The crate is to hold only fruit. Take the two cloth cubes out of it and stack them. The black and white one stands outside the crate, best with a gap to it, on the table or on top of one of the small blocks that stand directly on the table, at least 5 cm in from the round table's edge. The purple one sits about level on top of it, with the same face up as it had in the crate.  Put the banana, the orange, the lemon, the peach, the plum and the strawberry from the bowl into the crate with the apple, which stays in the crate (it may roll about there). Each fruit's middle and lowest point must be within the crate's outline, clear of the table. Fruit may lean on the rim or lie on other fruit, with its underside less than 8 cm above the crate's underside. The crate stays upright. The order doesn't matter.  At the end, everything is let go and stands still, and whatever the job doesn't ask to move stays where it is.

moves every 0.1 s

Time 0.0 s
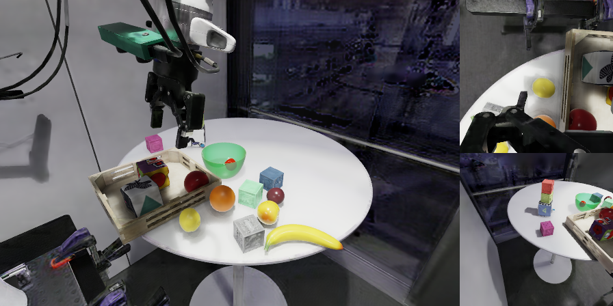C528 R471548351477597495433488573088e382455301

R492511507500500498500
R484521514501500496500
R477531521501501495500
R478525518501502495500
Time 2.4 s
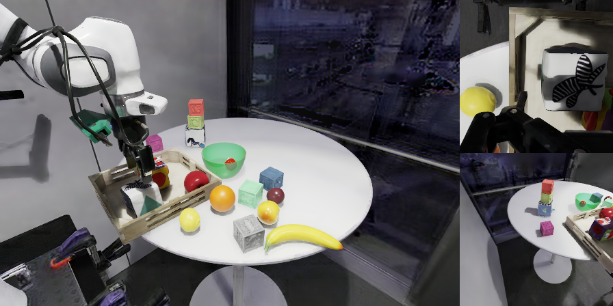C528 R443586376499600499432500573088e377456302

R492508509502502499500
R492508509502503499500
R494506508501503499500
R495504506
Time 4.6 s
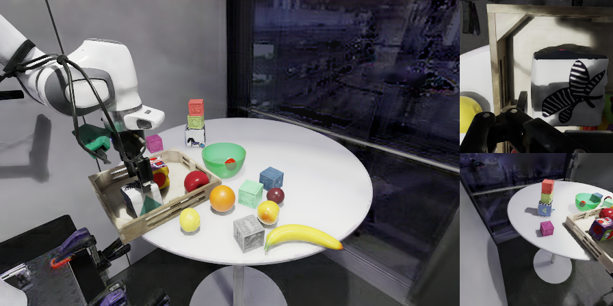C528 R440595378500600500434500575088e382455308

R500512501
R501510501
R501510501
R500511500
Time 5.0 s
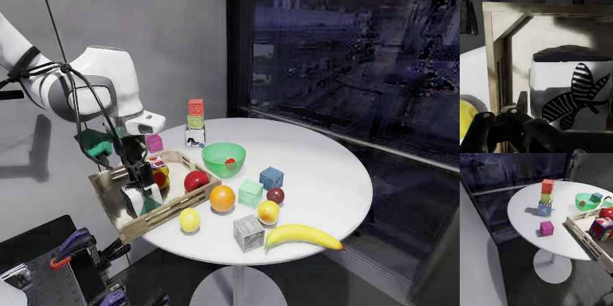C528 R441598378500600500434500575088e384455310

R500511500
R500510500
R500507500
R501504501
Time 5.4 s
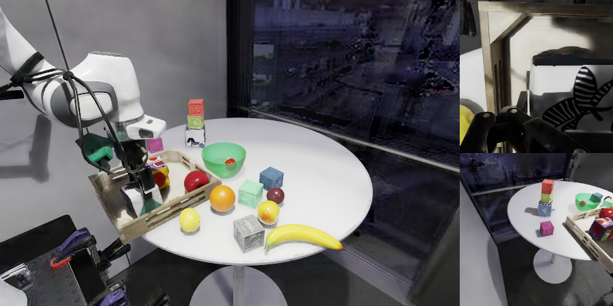C528 R440600378500600500434500575088e386455312

hold
hold
hold
hold
R501500500500499500460
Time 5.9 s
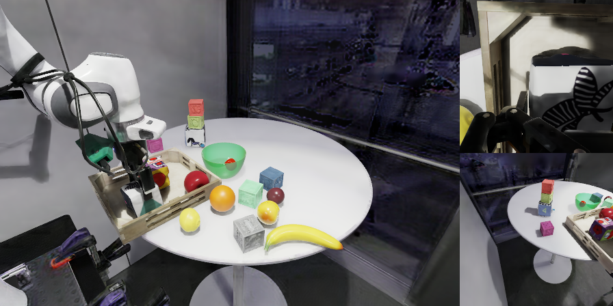C528 R440601378500600500434500575086e386455312

R501500500500499500460
R501500500500499500460
R501500500500499500460
R501500500500499500460
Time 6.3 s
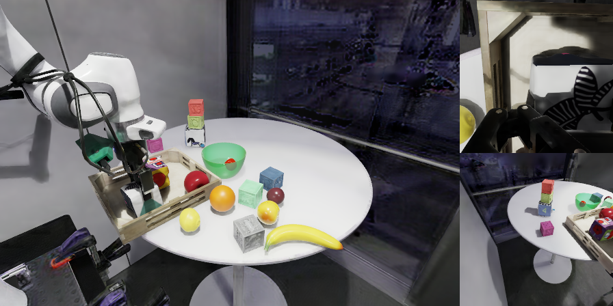C528 R440600378500600500434500575073e386455312

R501500500500499500460
R506479497500499500460
R512457494
R520437496500498500490
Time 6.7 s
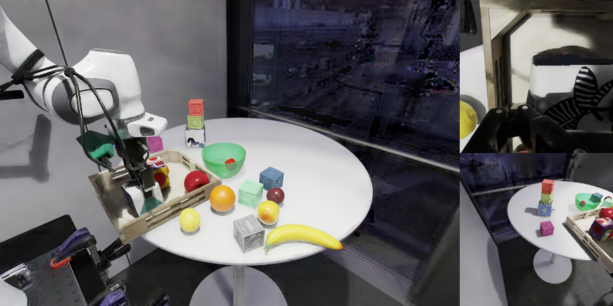C528 R442597379500600500434500575073e384455311

R526423498500497500490
R532424509500494500490
R535431520500491500490
R534452528499490500490
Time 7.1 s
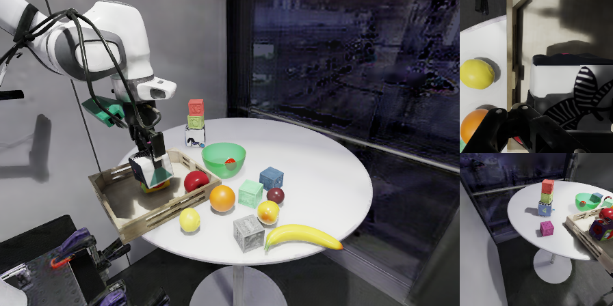C528 R450577384501600503431499572073e379455304

R532471533498490500490
R530486535496490501490
R529496537496491502490
R529500541495491502490
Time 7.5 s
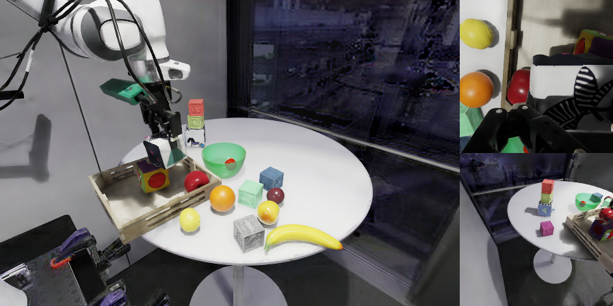C528 R458571395502600504425499567073e385455310

R529501542496491502490
R529500543496490501490
R529499543496490501490
R529498543496491501490
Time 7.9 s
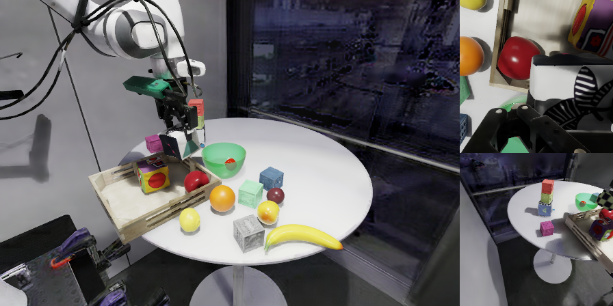C528 R465572406501600503421499562073e394457320

R521497530496493501490
R522497531496493501490
R523496532496492501490
R526495537497491500490
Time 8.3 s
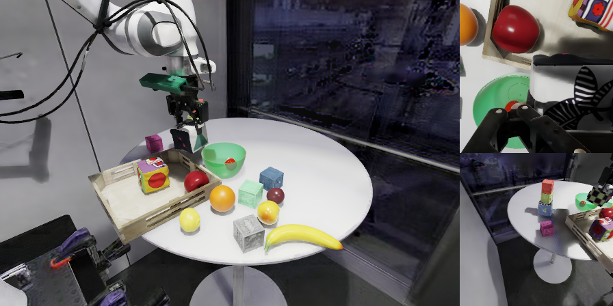C528 R471572418500600503417499556073e401460329

R521496528497493500490
R522497529497493500490
R523497531496493500490
R526496537497492500490
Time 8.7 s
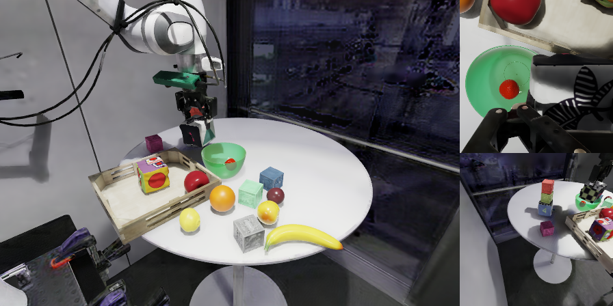C528 R476572426500600503415499552073e406463336

R529497542497491500490
R530499544497491500490
R531500544496491500490
R531502544496491500490
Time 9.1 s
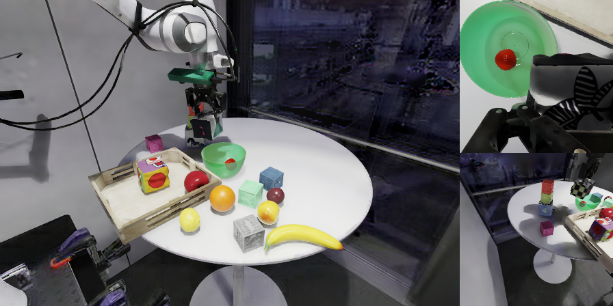C528 R483572440500600503411499546073e414471346

R532503544496491500490
R532504545497491500490
R532509544497491500490
R531514542497491500490
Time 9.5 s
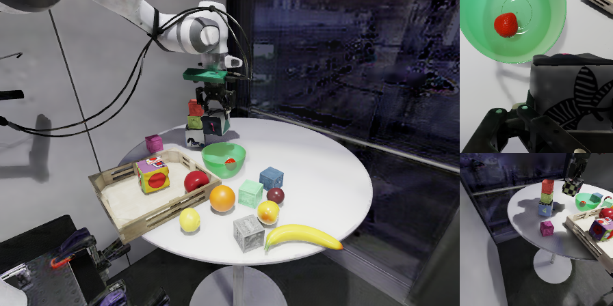C528 R489574451499600503408498540073e420480354

R530518541497491499490
R524528530497492499490
R518536519497494499490
R513539509497495499490
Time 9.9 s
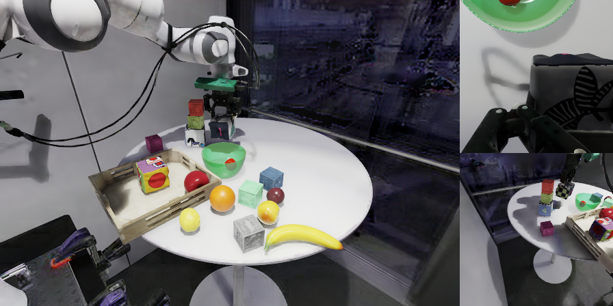C528 R494584461499600501406498534073e427494363

R510528504498496499490
R509521503499497498490
R508515502500498498490
R508513502500498497490
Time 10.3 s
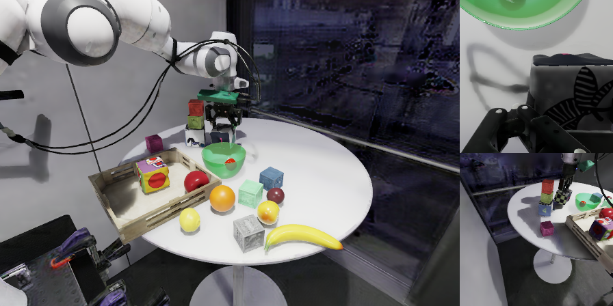C528 R495594462498600501406498533073e429500366

R507512501499498497490
R507511500499498498490
R506509499499498498490
R507507500499498498490
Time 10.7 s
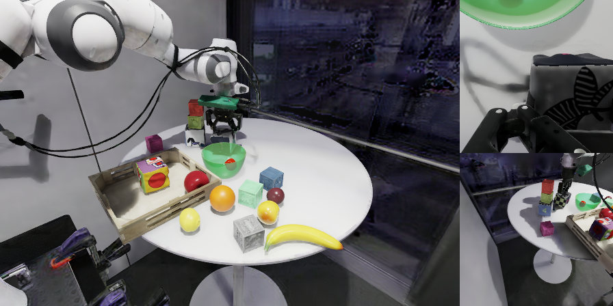C528 R495598462498600500406498533073e429502366

R507505500500498497490
R507505500500498497490
R506505499499498497490
R506503498499498498490
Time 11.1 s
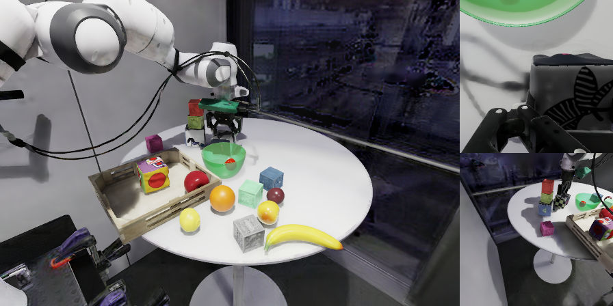C528 R495601462498600501406498533073e430503367

R505500498499498498490
R505498498499498498490
R505498498499498498490
R505498498499498498490
R505498498499498498490
R505498498
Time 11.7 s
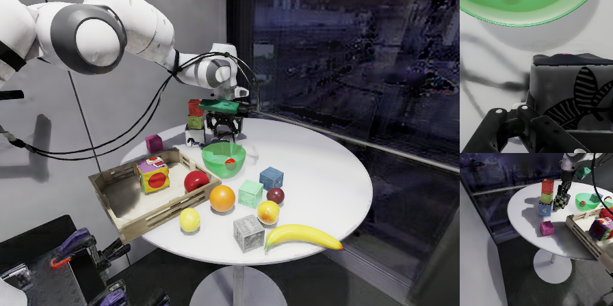C528 R496601462499600501405498532073e430503367

R504498498
R503498499
R503498499
R502498499
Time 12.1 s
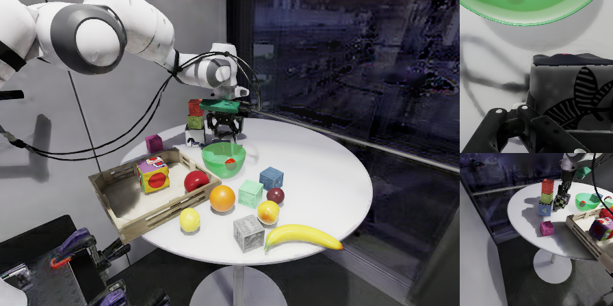C528 R497601462500600500405499531073e430503367

R502498499
R501499500
hold
hold
hold
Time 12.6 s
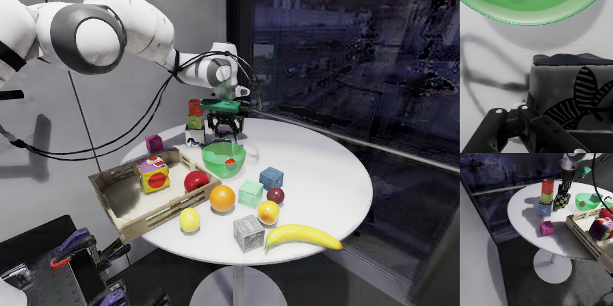C528 R497601462500600500405500531073e430503367

R499500500500500500515
R499500500500500500515
R499500500500500500515
R499500500500500500509
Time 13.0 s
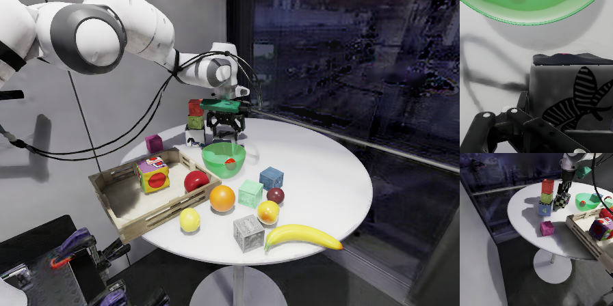C528 R497601462500600500405500531088e430503367

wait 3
R499480493500502500500
R499459487501504499500
R497453475503512498500
R493453462504519497500
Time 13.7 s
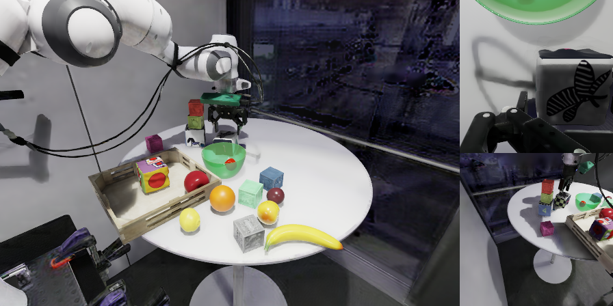C528 R500593461503600502406502535088e428498365

R487466450506525497500
R483479443507528497500
R480491437507529497500
R478497435508529496500
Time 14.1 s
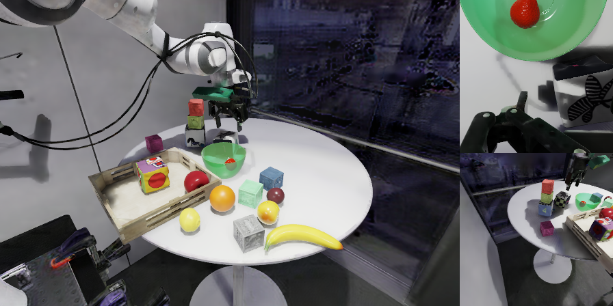C528 R501586449510599507417505556088e423483356

R477500435508529496500
R476501437508529496500
R477499452506521498500
R479502457506520497500
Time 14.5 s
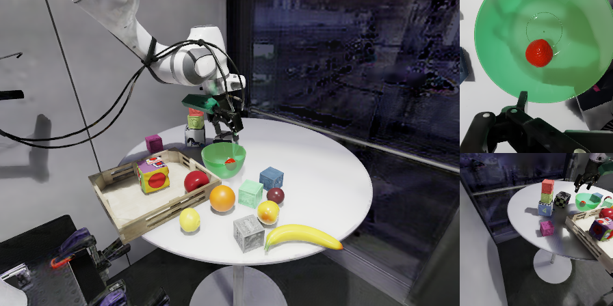C528 R499587435517598510434504575088e416473348

R483504462505518497500
R486506465505518497500
R486505472504513498500
R489507481503512498500
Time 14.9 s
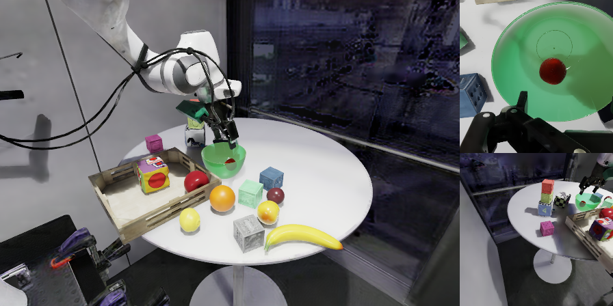C528 R498589427521597511445502584088e413470345

R491508488503511498500
R492509493503510498500
R493510495503509498500
R494511496502508498500
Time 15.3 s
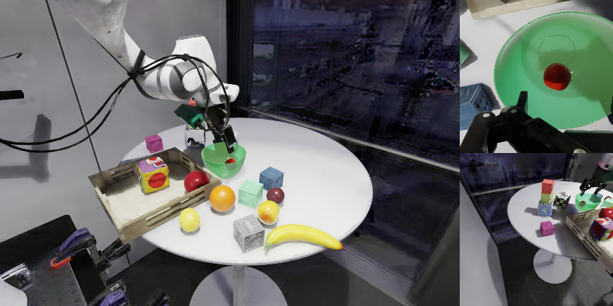C528 R498591426524596512452501588088e413470345

R496511497502508498500
R497512498502508498500
R498513498502507499500
R497511498501506499500
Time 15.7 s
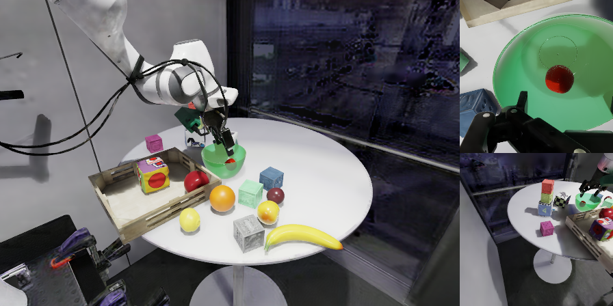C528 R498593425526596512457500590088e412470346

R496508498501504499500
R496506499501503500500
R495504499
R495504499
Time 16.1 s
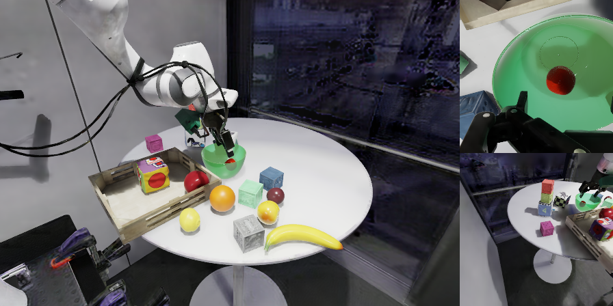C528 R498594425526596512459500591088e413471346

R495504499
R495503499
R496502499
R497501500
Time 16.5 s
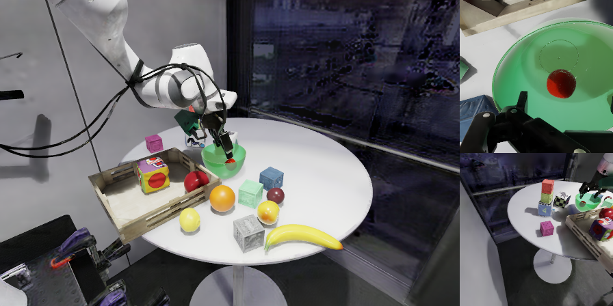C528 R497595425526596512460500592088e412471346

R498500500
hold
hold
hold
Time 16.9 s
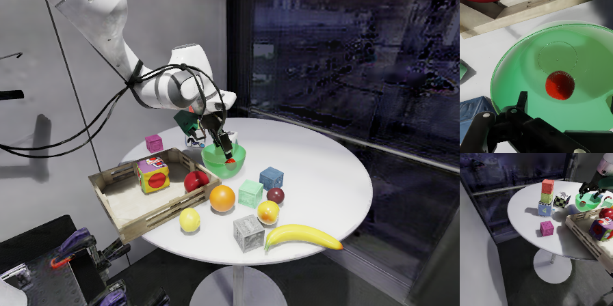C528 R497596425526596512460500592088e412471346

hold
hold
hold
hold
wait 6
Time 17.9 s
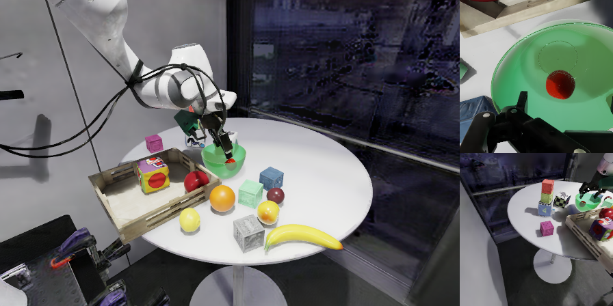C528 R497595425526596512460499592088e413470346

hold
hold
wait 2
R504511501499495500468
R508520503499492500468
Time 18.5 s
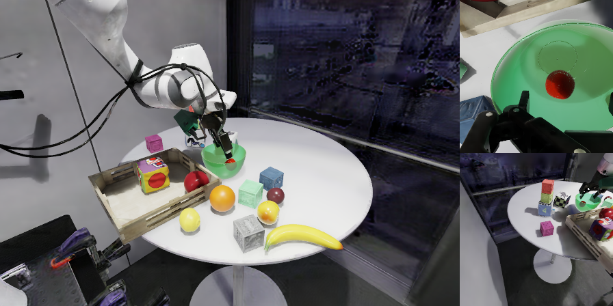C528 R497595425526596512459500591080e413471346

R511526504500489500471
R512525505500491499481
R511526507500494500491
R510524508500497500500
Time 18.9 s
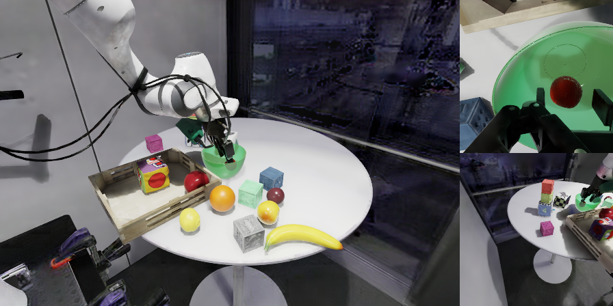C528 R498601424526596513453500588055e416473347

R509521511
R510519512
R511517512
R511517511
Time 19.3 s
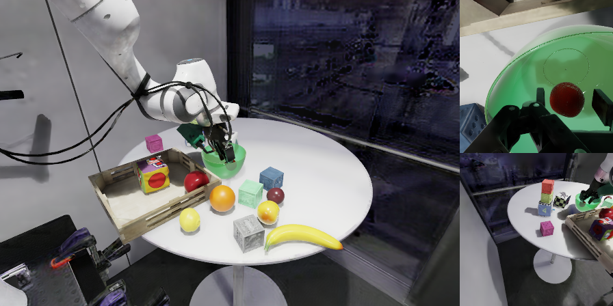C528 R499604425526596513452501588055e417475349

R511517511
R511517510
R510515510
R509512510
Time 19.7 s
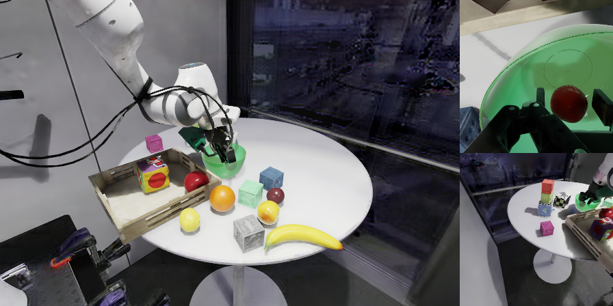C528 R500607425526596513452501588055e419476350

R508509509
R508507509
R508507509
R507507508
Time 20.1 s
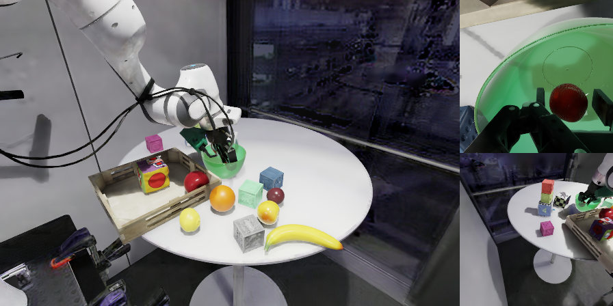C528 R501608426526596514452500588055e419477351

R505506506
R503504503
hold
hold
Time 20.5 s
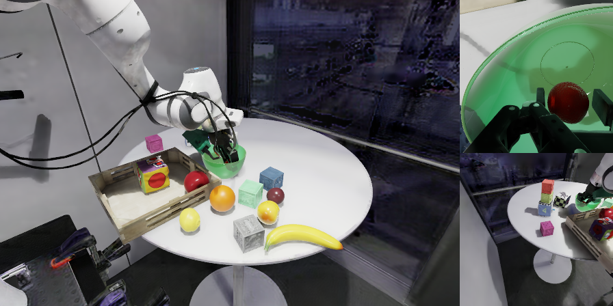C528 R502610428525596514452500587055e420479353

R499497499
R498497498
R498498498
R498498498
R498498498
R498498498
R498498498
R498498498
R498498498500500500460
R498498498500500500460
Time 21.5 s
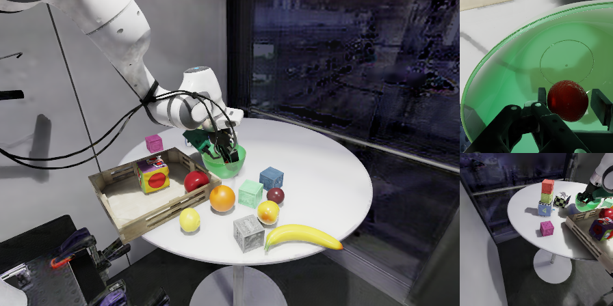C528 R502609428526596514452500587047e420479353

R498499498500500500460
R498500497500500500460
R498500498500500500460
R498500498500500500460
